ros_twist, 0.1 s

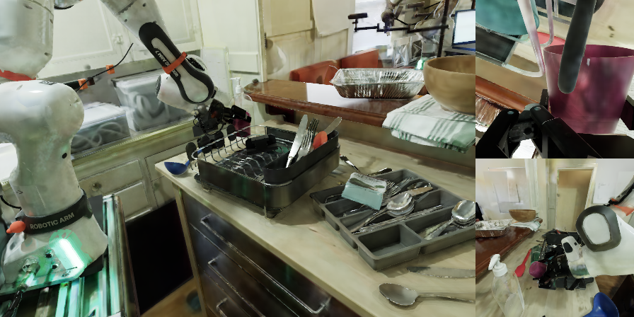R 588 339 123, 83 6 -56, -31 87 -38, 65. Camera 182 -657 484, 31 85 -43, 92 -39 -10

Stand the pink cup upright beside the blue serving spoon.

twist: {linear: {x: 0.003, y: 0.051, z: 0.044}, angular: {x: 0.00, y: 0.00, z: 0.00}}
gripper: {position: 0.025}
